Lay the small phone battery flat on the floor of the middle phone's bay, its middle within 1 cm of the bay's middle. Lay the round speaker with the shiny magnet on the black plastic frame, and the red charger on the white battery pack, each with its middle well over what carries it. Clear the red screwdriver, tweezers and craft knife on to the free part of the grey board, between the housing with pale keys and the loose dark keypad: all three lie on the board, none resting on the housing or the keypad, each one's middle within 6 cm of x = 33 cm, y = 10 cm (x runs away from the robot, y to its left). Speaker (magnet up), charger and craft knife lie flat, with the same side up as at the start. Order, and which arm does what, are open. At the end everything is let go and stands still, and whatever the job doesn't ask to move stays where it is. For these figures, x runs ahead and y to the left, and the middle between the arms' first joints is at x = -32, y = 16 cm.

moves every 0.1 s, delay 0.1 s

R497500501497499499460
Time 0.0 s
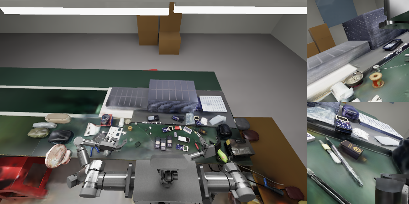C552 R621777359500536593405472511124e600776266 L408774362501535594600498499129e372762286

R494501502495497498460 L502500500
R486501504490494495461 L502500500
R480502505484492492460e492498492
R475502507481490491516e489497491
R472503507478489490500
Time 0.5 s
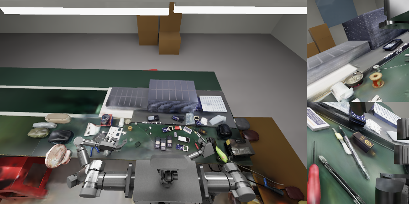C552 R614779360496556583402483507036e598775264 L408774362501535594600498499129e372762286

R470503508478489489500
R471503508478489489500
R470502508478488490500
R470502508478489490500e477493497
R473503507480490491500e475492497
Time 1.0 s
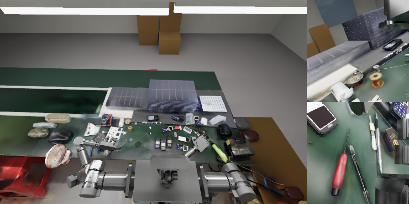C552 R598780364497587550401503489037e592774263 L408774362501535594600498499129e372762286

R478504505482491493500
R490509499487494494500
R500514495492498495500
R505514493495500495500
R507513492497500496500
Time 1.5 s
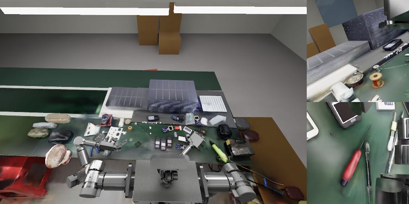C552 R592784364504596526403511477037e585771262 L408774362501535594600498499129e372762286

R505507496
R502502500
hold
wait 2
R505503496498500498500
R510506492496500496500
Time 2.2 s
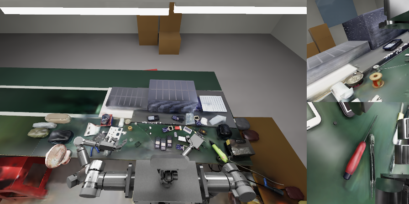C552 R594788362508597523404513477037e587772260 L408774362501535594600498499129e372762286

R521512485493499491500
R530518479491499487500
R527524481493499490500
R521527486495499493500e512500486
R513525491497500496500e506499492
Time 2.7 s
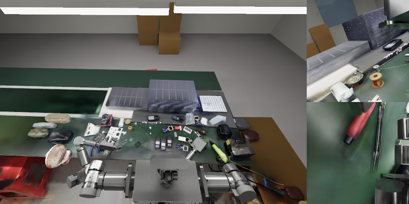C552 R606796353523597511407525474037e594773254 L408774362501535594600498499129e372762286

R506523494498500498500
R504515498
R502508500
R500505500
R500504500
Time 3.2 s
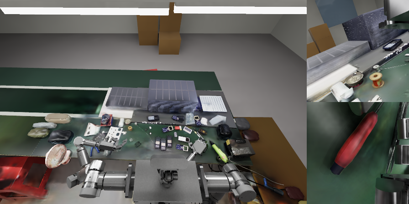C552 R608805351526596509408528472037e596773252 L408774362501535594600498499129e372762286

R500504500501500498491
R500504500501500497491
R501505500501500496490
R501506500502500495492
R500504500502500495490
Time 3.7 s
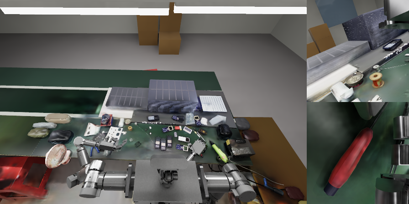C552 R608808351530595511409532473019e596773253 L408774362501535594600498499129e372762286

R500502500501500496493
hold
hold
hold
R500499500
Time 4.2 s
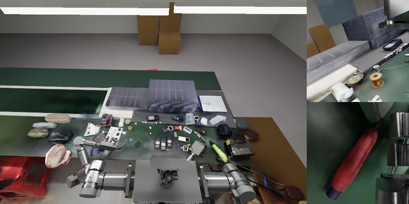C552 R608809351535593512411537473009e596773255 L408774362501535594600498499129e372762286

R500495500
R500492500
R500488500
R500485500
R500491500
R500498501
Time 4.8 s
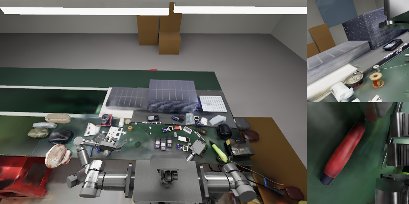C552 R609803351535593512411537474010e596773254 L408774362501535594600498499129e372762286

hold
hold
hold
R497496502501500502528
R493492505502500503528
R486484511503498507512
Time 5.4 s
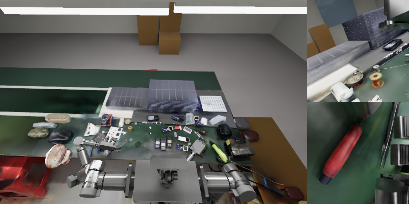C552 R608802352534593513410536474029e596773254 L408774362501535594600498499129e372762286

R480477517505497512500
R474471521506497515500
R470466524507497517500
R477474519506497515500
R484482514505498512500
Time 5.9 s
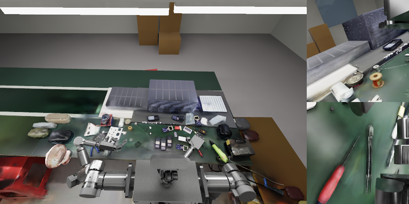C552 R596788362509597524405516472035e590772257 L408774362501535594600498499129e372762286

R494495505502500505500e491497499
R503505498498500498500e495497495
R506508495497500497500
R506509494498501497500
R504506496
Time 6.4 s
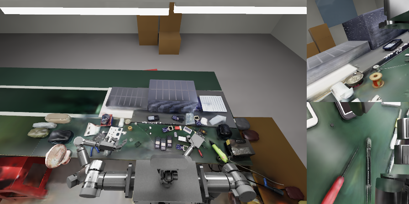C552 R594787363505597525405512471035e587771257 L408774362501535594600498499129e372762286

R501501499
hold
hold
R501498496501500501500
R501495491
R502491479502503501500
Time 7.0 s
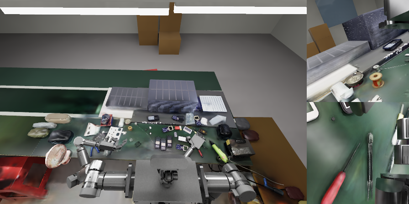C552 R595788361506597524405513472035e588771254 L408774362501535594600498499129e372762286

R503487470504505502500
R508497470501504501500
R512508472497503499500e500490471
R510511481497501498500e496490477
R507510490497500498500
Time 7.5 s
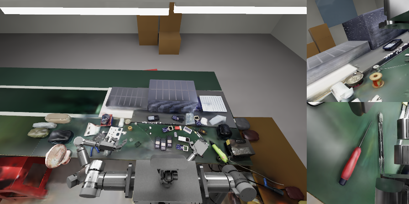C552 R598787348506597525403512478035e589768244 L408774362501535594600498499129e372762286

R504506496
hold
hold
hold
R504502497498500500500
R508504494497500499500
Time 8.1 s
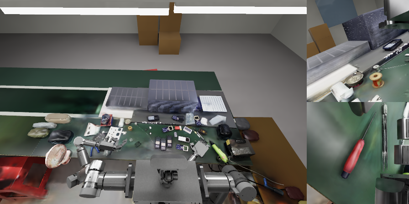C552 R600788346508597523403513478035e589767241 L408774362501535594600498499129e372762286

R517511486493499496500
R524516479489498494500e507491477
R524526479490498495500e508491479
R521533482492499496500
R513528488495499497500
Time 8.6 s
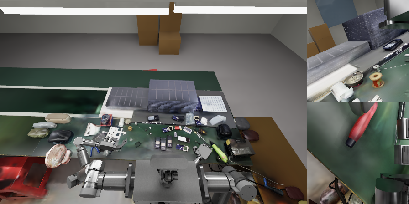C552 R611797337515599509405516474036e592765234 L408774362501535594600498499129e372762286

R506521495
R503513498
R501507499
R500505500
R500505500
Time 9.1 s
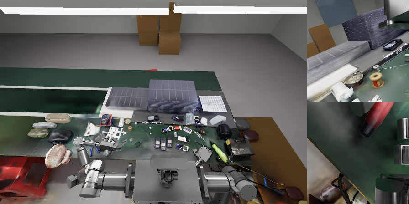C552 R613806335516598506406517472036e596765232 L408774362501535594600498499129e372762286

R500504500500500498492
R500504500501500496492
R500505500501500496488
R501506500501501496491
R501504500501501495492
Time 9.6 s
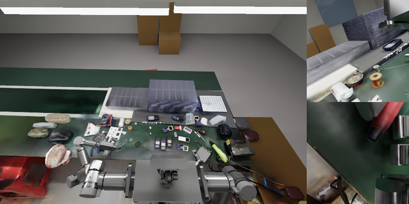C552 R613808335520598507406521472019e596766234 L408774362501535594600498499129e372762286

R500500500500500500492
R500500500500500500500
hold
hold
hold
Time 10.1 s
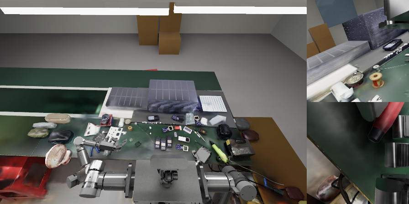C552 R612808334521597508407523472013e596766234 L408774362501535594600498499129e372762286

hold
R502502501501500497500
R504504502501500495500
R503502501500500497500
R500500500500500500500
R500500500500500500500
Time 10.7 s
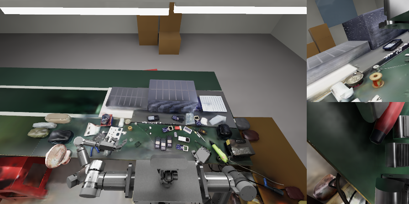C552 R612808335525596509407526473012e596766235 L408774362501535594600498499129e372762286

R501502499
hold
hold
R501500501
R503500502500500499500
R502501501
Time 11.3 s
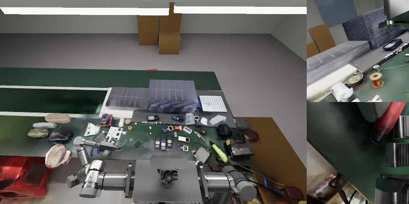C552 R613809335525596509407526473012e596766235 L408774362501535594600498499129e372762286

hold
R500499500
R500498500
R500495500
R500492500
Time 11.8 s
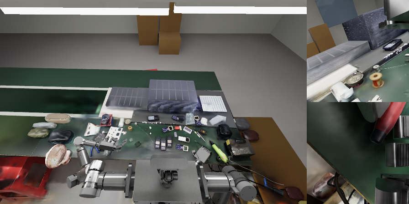C552 R613808335526596509408527473012e596766235 L408774362501535594600498499129e372762286

R500488500
R500484500
R499491500
hold
hold
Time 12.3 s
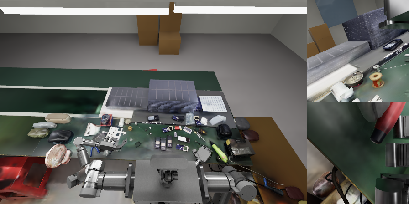C552 R614803335526596509408527473012e596765233 L408774362501535594600498499129e372762286

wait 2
R500492500501499499500
R500485500
R500469500501496498500
R500455500501493498500
R498446504502492498500
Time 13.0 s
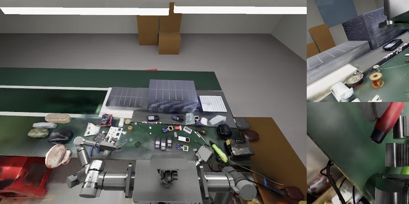C552 R613793335528596511410530469012e596764231 L408774362501535594600498499129e372762286

R495442507503491497500
R483456522503490496500e486497501
R472473537503490497500e473503516
R466485547502491497500
R462493552502491497500
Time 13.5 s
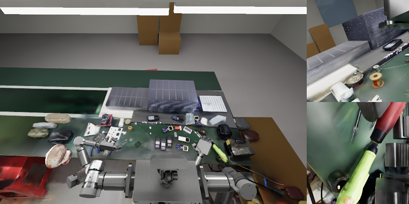C552 R605771347532593519419537455012e592763231 L408774362501535594600498499129e372762286

R460496554502491497500
R459495554503491497500
R460495555503491497500
R460496556502491496500
R460497555500489499500
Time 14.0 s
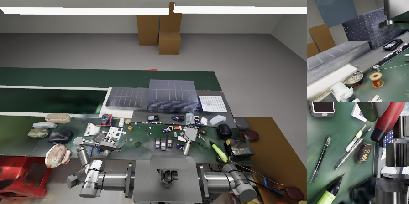C552 R584769376534590529431544443012e581767255 L408774362501535594600498499129e372762286

R460499555497487502500e496502552
R459502555495486504500e502501555
R459502555495486505500
R459503554495486505500
R459501555495486505500e510488562
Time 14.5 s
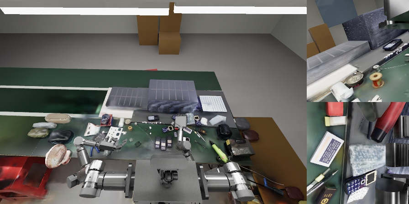C552 R562770406523593529445537425012e578765282 L408774362501535594600498499129e372762286

R460504554494485505500e521485568
R465507552494486504500
R472526537496490503500
R484539525499495501500e509483531
R493550512499497498500e512488526
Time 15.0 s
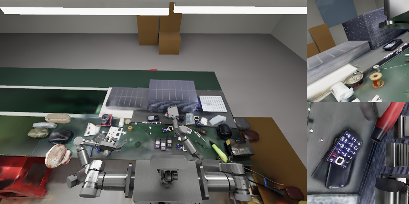C552 R543779430507597524461525411012e582756309 L408774362501535594600498499129e372762286

R504554504500500497500
R503538501
R503526501501500497500
R502514501
R501505501
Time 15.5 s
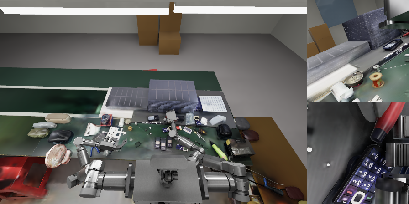C552 R543801432508597523462524411012e584747320 L408774362501535594600498499129e372762286

R500503501
R500501501
R500498501500500500515
R500496501500500500515
R500494500500500500516
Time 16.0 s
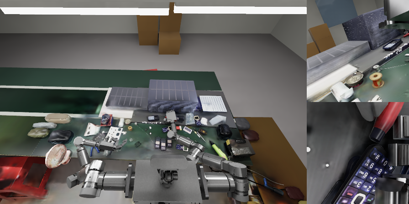C552 R543801433509597524463526411019e582743323 L408774362501535594600498499129e372762286

R500494499500500500511
R500500498500500501505e509508499
Re506501504
hold
hold
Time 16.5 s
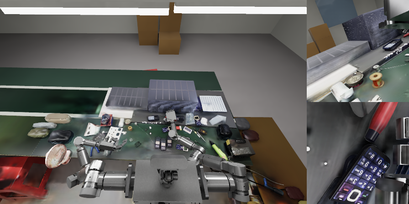C552 R542799432509596525463526411032e585748320 L408774362501535594600498499129e372762286

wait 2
R503496497
R506492493
R513486482499501502500
R519479475499503503500
R527480464499505506496
